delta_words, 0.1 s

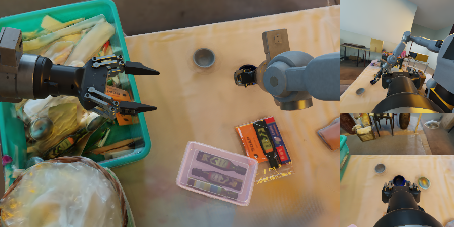R 196 951 489, -9 88 46, 98 1 18, 57. L -29 653 307, 99 11 -7, -4 -21 -98, 73. Camera 975, 0 93 38, 100 0 0

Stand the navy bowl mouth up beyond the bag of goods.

R right 1 down 2 open 15 L right 0 tipaway 0 open 1
